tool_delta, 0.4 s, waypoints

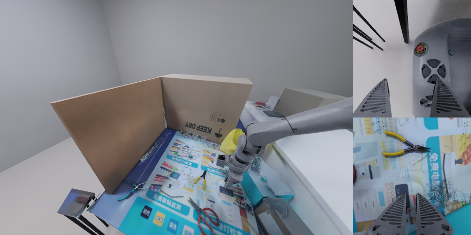R 304 634 325, -1 100 5, 44 -5 90, 24. L -255 957 -16, 0 97 26, 100 -1 1, 119. Base. Camera 667, 0 49 87, 100 -1 0

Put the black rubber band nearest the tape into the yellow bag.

R467450501505496509501 L500500500 B500500500
